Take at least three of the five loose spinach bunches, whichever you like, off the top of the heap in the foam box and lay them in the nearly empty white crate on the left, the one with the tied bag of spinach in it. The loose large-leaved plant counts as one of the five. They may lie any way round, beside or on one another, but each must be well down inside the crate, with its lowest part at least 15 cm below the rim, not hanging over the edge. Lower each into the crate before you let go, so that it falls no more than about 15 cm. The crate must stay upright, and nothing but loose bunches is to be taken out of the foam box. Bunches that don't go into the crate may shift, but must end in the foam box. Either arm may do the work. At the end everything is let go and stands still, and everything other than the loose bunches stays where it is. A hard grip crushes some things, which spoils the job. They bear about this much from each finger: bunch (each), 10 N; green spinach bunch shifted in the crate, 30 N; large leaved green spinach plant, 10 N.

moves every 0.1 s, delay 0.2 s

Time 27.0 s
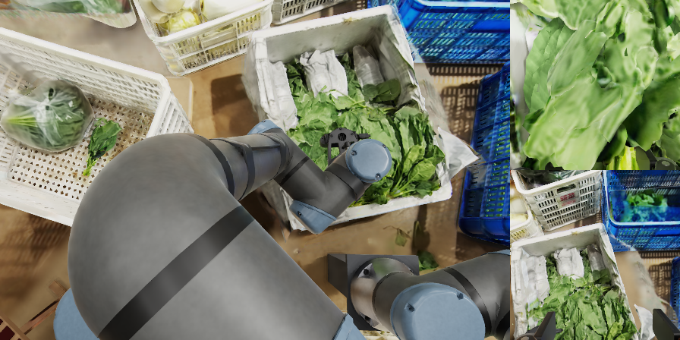C581 R586581309502588547600499497088 L546711278500600500600500509057

L500508499
L500505500
L500503500
L500502500
hold
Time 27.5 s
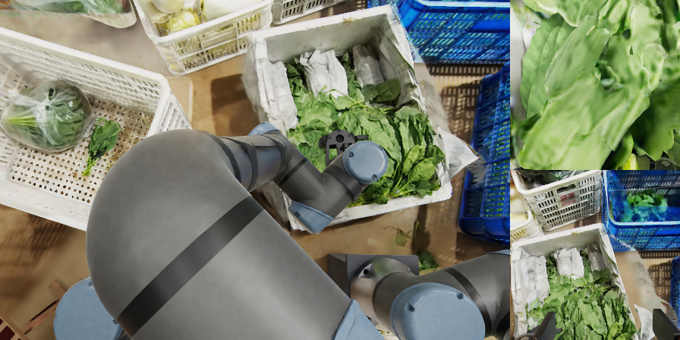C581 R586581309502588547600499497088 L546714278500600500600500509057

hold
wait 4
L500500500500500500483
L500499500500500500483
L500499500500500500483
hold
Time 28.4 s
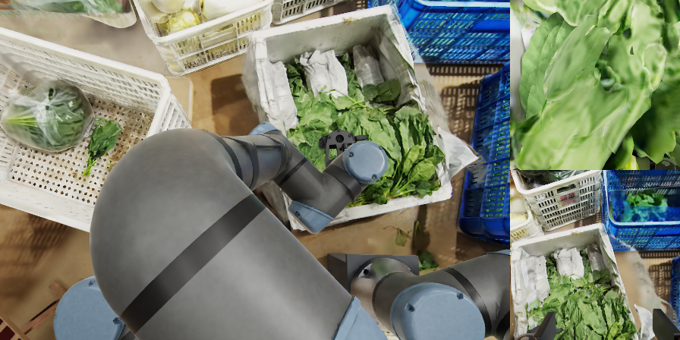C581 R586581309502588547600499497088 L546714278500600500600500509057

L499499500500500500495
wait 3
L500495500
L500490500
L500480500
L500472500
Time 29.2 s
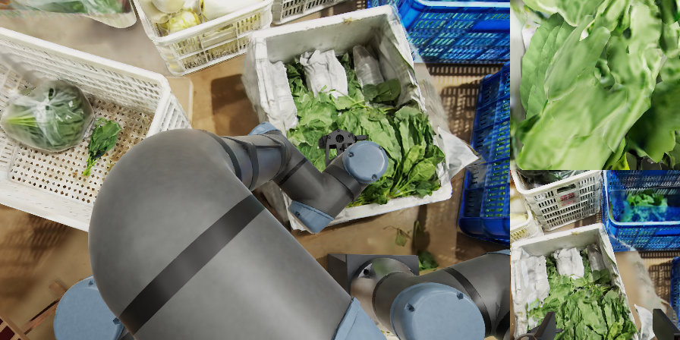C581 R586581309502588547600499497088 L546714278500600500600500509040

L500461500
L500454500
L500456500
L500460500
L500472500
